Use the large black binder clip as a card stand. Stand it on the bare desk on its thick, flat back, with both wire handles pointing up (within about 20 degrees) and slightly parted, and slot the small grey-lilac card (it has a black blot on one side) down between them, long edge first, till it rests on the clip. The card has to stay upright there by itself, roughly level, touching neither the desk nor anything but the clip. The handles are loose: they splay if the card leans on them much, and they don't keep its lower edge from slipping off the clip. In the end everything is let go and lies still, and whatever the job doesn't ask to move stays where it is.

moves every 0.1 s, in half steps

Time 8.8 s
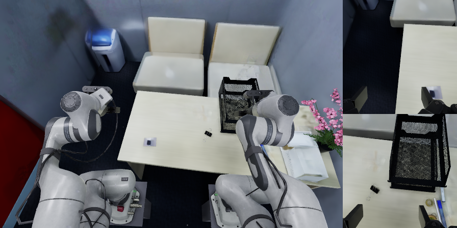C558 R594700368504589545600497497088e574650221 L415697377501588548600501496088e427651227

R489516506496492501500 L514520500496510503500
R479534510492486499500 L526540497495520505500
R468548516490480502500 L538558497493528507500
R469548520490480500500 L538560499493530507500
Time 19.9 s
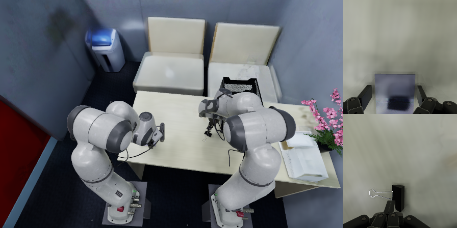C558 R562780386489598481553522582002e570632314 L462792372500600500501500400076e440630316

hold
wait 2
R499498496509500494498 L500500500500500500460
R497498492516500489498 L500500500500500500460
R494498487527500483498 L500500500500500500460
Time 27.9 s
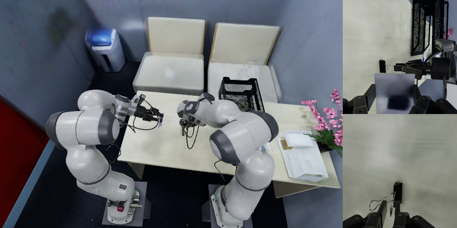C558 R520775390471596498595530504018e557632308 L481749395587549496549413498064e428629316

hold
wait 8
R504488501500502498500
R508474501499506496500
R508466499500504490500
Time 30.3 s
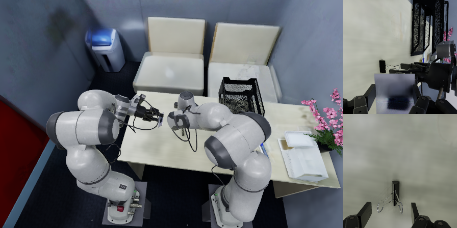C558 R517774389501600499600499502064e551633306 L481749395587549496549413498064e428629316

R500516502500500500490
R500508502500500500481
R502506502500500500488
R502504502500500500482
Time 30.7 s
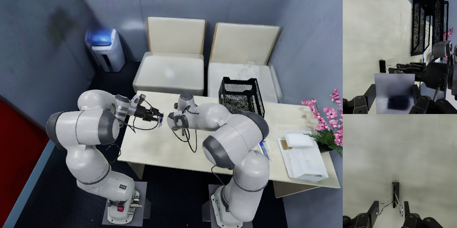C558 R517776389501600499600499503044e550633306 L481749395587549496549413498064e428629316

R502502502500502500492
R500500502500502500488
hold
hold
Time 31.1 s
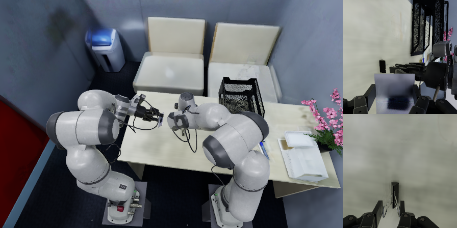C558 R518776390501600499600499502031e550633306 L481749395587549496549413498064e428629316

R500498502
R500496500500500500514
R500496500500500500514
R495466497499500504511 L506504501
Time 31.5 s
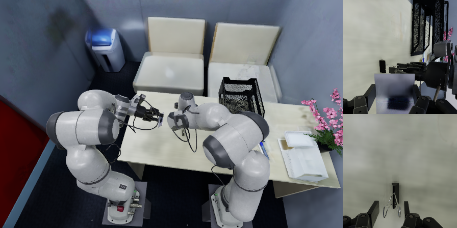C558 R517775390500600500600500502045e551633306 L481749395587549496549413498064e428629316

R491438495499502508500 L514508500
R493444495499502508500 L514508501
R490452490499502516500 L519514503500502502490
R478456488501504526500 L523516502
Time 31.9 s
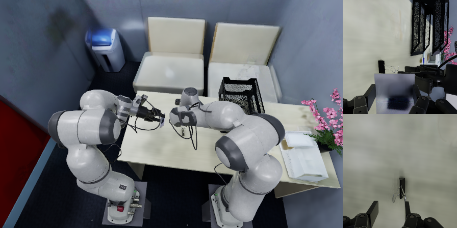C558 R514764389491600499600509500046e560629302 L484751395587549495549413498064e429629317

R476456492500502524500 L521514502
R478454488500502524500 L523516504
R467462488501504526500 L521514504
R465464488502504524500 L521514502
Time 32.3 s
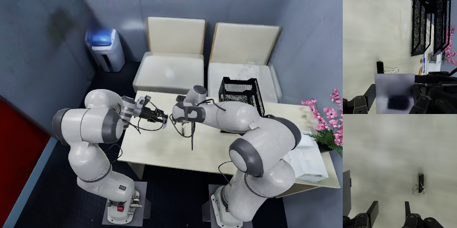C558 R508754387472596501596528497046e569626298 L489753395587550495549413498064e430630319

R477468486500502520500 L519514503500502500490
R478476490499502518500 L513508504
R474474490501502518500 L515510503
R482478491500502514500 L514510501
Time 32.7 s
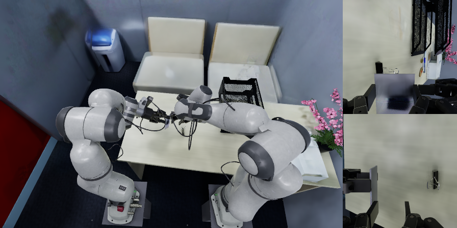C558 R503748385461592501592539496046e574625295 L492755395587549494549413497064e432631320

R484484493500502512500 L511508504
R487488494500502510500 L507506505
R489492496501502508500 L507506503
R489490494501500506500 L507506503
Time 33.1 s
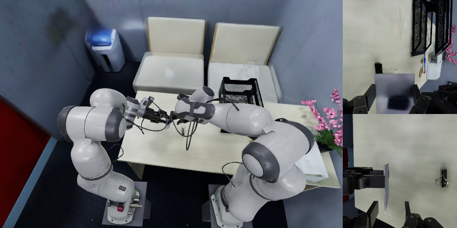C558 R501746385455589502589545494046e576625294 L493756395587549494549413497064e432632321

R489490494501500508500 L509506503
R489490496499500508500 L507506503
R493494495499500506500 L507506503
R498498498 L503504504
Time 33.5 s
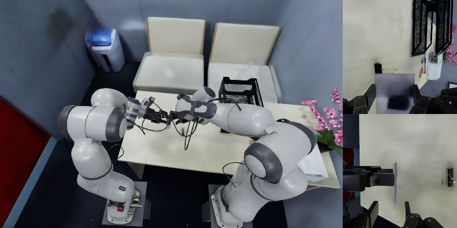C558 R499744384451587502587549494046e577625294 L494756395587549494549413497064e433632322

hold
hold
hold
hold
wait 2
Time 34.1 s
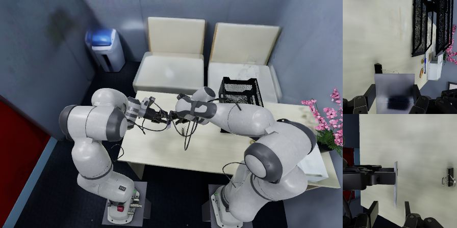C558 R499744384451587502587549494046e577625294 L494757395587549494549413497064e433632322

hold
R494518499500500500482
R486538499500500500482
R482546501500500498477
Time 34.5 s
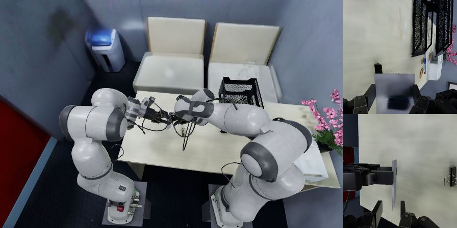C558 R497748383451587502587549494029e574625295 L494757395587549494549413497064e433632322

R481538507502500498487
R487516506502500500489
R494512503500500502494
R498510500
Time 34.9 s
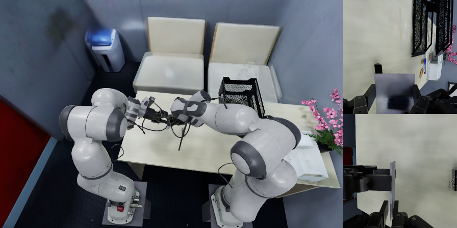C558 R495752384451587502587549495013e568626297 L494757395587549494549413497064e433632322

R496508501
R498504502500500498486
R498502502500500498486
R500504502500502498490
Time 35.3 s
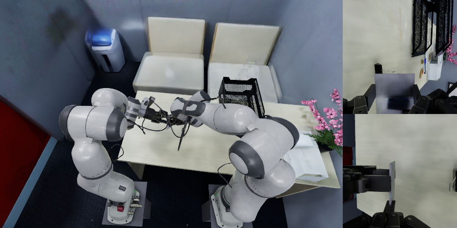C558 R495753384451587502587549495003e567626298 L494757395587549494549413497064e433632322

hold
hold
hold
L502498498500502500525
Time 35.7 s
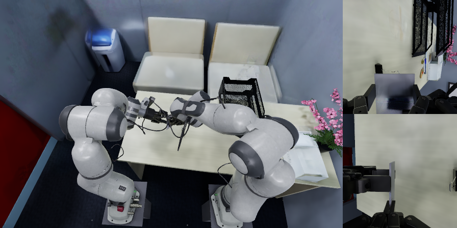C558 R495753384451587502587549494003e567626298 L494757395587550494550413497064e433632322

L502498498500502500525
L502498498500502500525
L498500500500500500518
R510496498501498494497 L486496500500500500509
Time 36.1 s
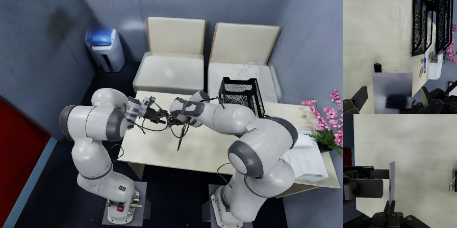C558 R495753384452588502588548494003e567626298 L494757395587549493549413497088e433632322

R522496498500496486497 L476488502
R538496495499496474497 L464478500
R546496494499496470497 L459474499
R549500491498496468497 L457474498
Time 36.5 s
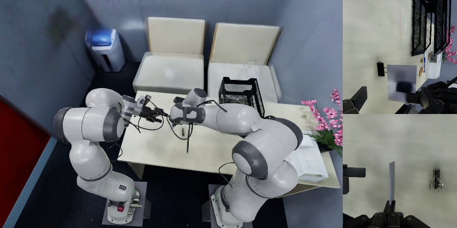C558 R502753384468595501595532497003e570626297 L487753396587549494549413497089e430631320

R548502494498496468497 L459476499
R530502497498498480497 L475484498
R524502498499498484497 L479488498
R526504495499496484497 L479488498
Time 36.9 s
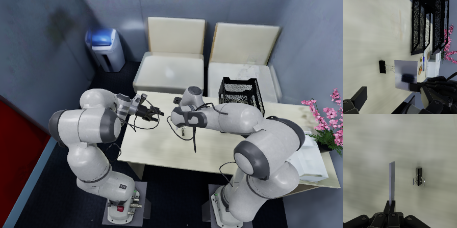C558 R508754383481598500598519499003e571626297 L482750396587549493549413497089e428630318

R532506496500496480497 L474484501
R516502499500498488497 L482486499
R514504500500500490497 L489492498
R516504499500500490497 L490494500
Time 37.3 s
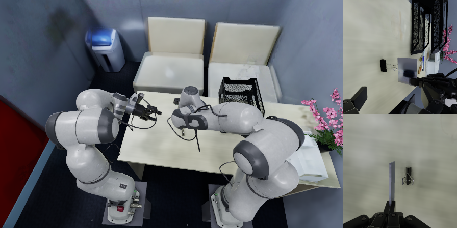C558 R513755383492600500600508500003e570626297 L478748396587549494549413497089e427629316

R516504497500498488497 L486490500
R514504500498498490497 L486490500
R514504501498498490497 L487492498
R514504500500498490497 L488492500
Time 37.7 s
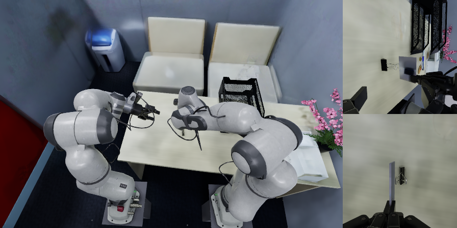C558 R515756383499600499600501502003e569626297 L475746396587549494549413497089e426629315

R508502499501500494497 L492494499
L498496498
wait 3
R506504499
R510506500
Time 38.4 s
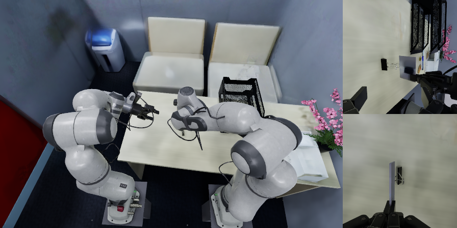C558 R516757382501600499600499501003e569626297 L475746396587549493549413497089e426629315

R511506502
R505508503
R502512502
R502514502
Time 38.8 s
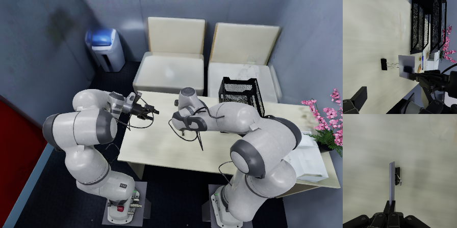C558 R518758383501600499600499501003e568626298 L475745396587549493549413497089e426629315

R502514502
R500514502
R500512502500498502497
R501514504
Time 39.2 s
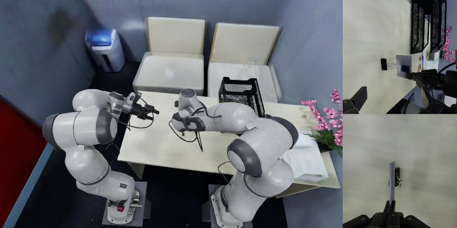C558 R518761383501600499600499502003e567627299 L475745396587549493549413497089e426629315

R500514502
R502514502
R500514502
R498512500
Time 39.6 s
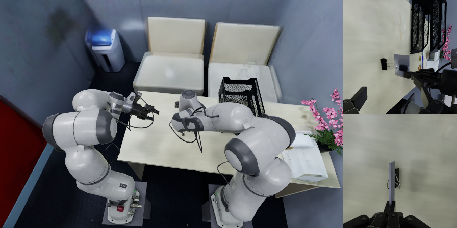C558 R518763383500600499600500502003e565627300 L475745396587549493549413497089e426629315

R498512500
R498514500
R500514502
R500514502
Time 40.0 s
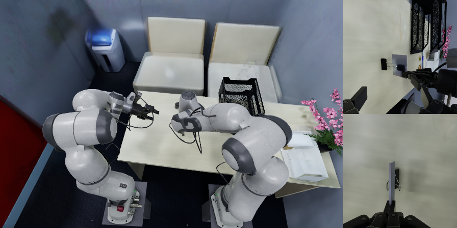C558 R518766383500600499600500502003e563628300 L475745396587549493549413497089e426629315

R500514500
R498514500
R498512500
R498514502
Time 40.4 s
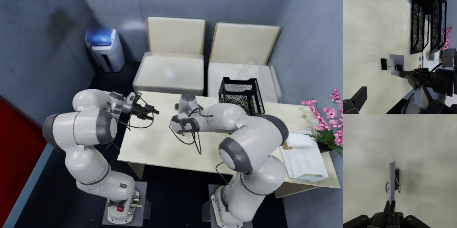C558 R518768383500600499600500502003e561628301 L475745396587549493549413497089e426629315

R500514502
R500512502
R500512502
R498512500
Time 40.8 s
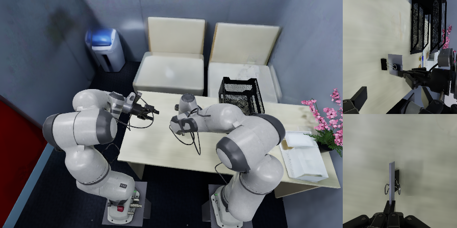C558 R518770383500600499600500502003e559629302 L475745396587549493549413497089e426629315

R500512502
R500512502
R500508502
R500508502
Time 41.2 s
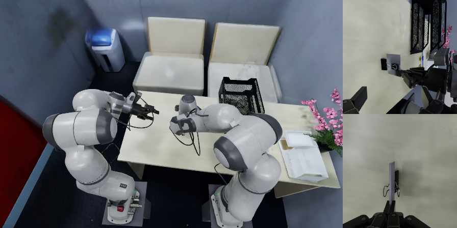C558 R518773383500600499600500502003e558630303 L475745396587549493549413497089e426629315

R498506500
R498506500
R500506500
R500508502
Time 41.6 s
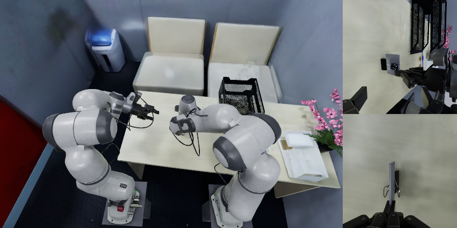C558 R518773383500600499600500502003e557630303 L475745396587549493549413497089e426629315

R500510500
R500500500
hold
hold
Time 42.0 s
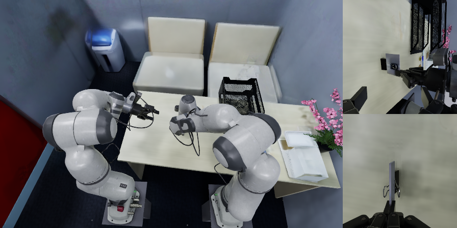C558 R518773383500600499600500502003e557630303 L475745396587549493549413497089e426629315

hold
R500500500500500500531
R500500500500500500531
R500500500500500500529
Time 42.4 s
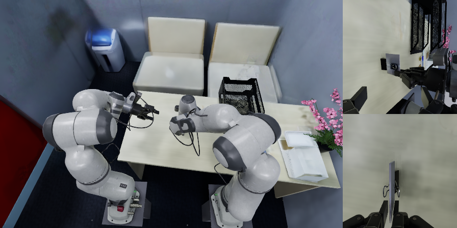C558 R518773383500600499600500502018e557630303 L475745396587549493549413497089e426629315

R500500500500500500520
R500500500500500500511
hold
hold
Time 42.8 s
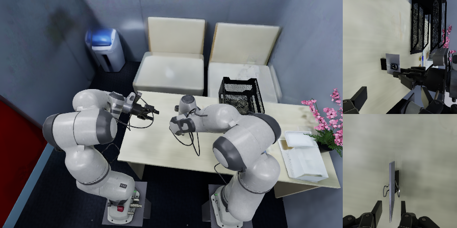C558 R518773383500600499600500502034e557630303 L475745396587549493549413497089e426629315

hold
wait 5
R500482500500500500516
R500464500500500500516
R500432500500500500513
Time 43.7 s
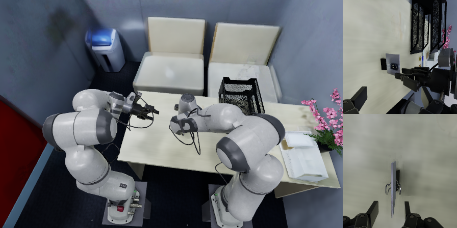C558 R517768383500600500600500502048e561629301 L475745396587549493549413497089e426629315

R502416500
R502408498
R502412498
R502452498
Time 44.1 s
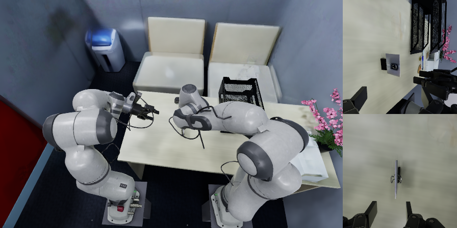C558 R518751383500600500600500502050e573626296 L475745396587549493549413497089e426629315

R500488500
R500510500
R496504503
hold
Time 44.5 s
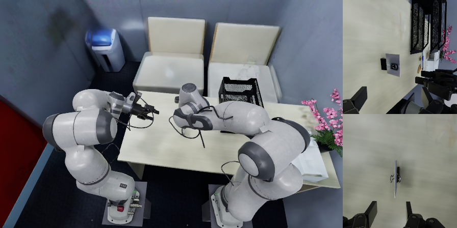C558 R518751383501600500600499502050e574625295 L475745396587549493549413497089e426629315

hold
hold
hold
hold
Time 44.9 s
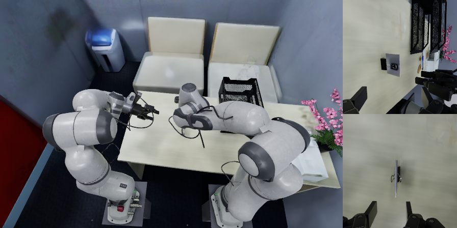C558 R518751383500600500600500502050e574625295 L475745396587549493549413497089e426629315

hold
hold
hold
hold
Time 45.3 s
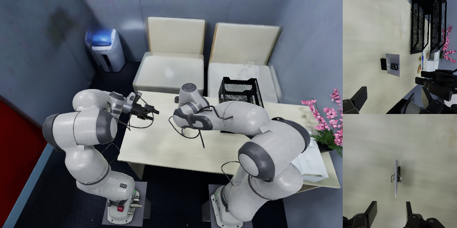C558 R518751383500600500600500502050e574625295 L475745396587549493549413497089e426629315

hold
hold
hold
hold
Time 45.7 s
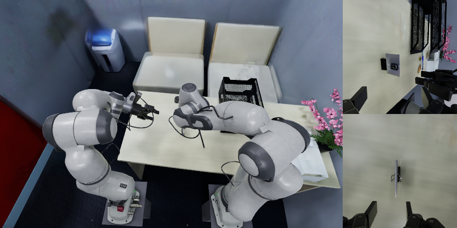C558 R518751383500600500600500502050e574625295 L475745396587549493549413497089e426629315

done
